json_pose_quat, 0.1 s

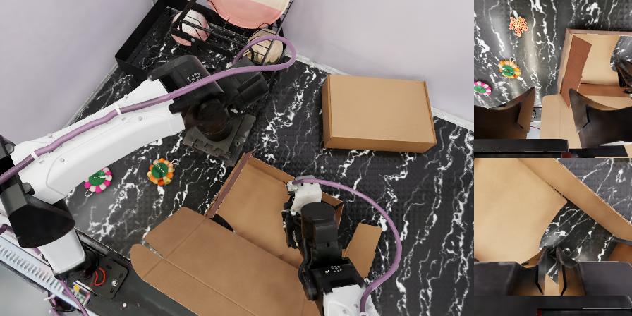R 309 -82 20, 54 40 -74, 60 -80 0, 15. L 330 127 167, 21 1 -98, 3 -100 -1, 58. Camera 146 -20 750, 31 17 -94, 45 -89 -1
{"right": {"position": [0.309, -0.082, 0.020], "rotation": [0.113, -0.885, -0.295, -0.342], "gripper": 0.015}, "left": {"position": [0.330, 0.127, 0.167], "rotation": [0.005, -0.994, -0.016, -0.106], "gripper": 0.058}}

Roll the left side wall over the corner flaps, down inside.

{"right": {"position": [0.306, -0.084, 0.017], "rotation": [0.110, -0.889, -0.298, -0.330], "gripper": 0.016}, "left": {"position": [0.316, 0.130, 0.163], "rotation": [0.002, -0.997, 0.018, -0.077]}}
